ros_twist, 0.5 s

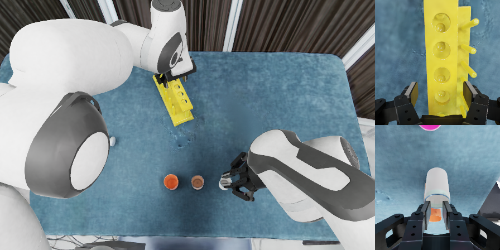R 279 -104 127, -6 58 -81, -100 -9 1, 19. L 617 88 96, 0 0 -100, -48 88 0, 60. Camera 137 -12 849, 39 5 -92, 9 -100 -2

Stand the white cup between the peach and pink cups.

right_twist: {linear: {x: 0.000, y: 0.001, z: -0.038}, angular: {x: 0.00, y: 0.00, z: 0.00}}
right_gripper: {position: 0.019}
left_twist: {linear: {x: 0.000, y: 0.000, z: 0.001}, angular: {x: 0.00, y: 0.00, z: 0.00}}
left_gripper: {position: 0.060}
